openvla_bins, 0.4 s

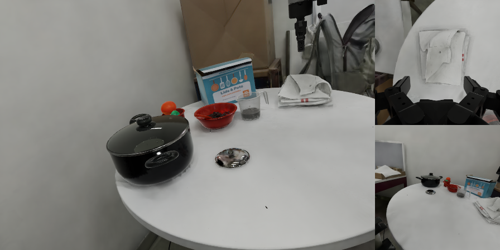R 423 -288 860, 22 90 39, -40 44 -80, 85. Camera 365, -22 -90 -38

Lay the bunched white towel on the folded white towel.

done
